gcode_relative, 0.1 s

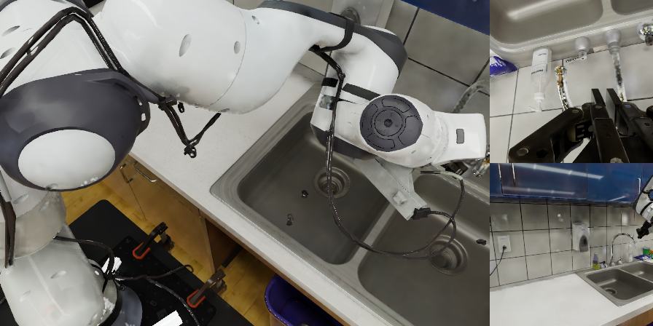R 609 -371 502, 67 -22 -71, 31 95 0, 10. Camera 37 -351 1098, 44 36 -83, 63 -78 0

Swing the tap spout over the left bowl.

G91 G1 X8.8 Y-7.2 Z-2.9 A0.0 B0.0 C0.0 S51.7
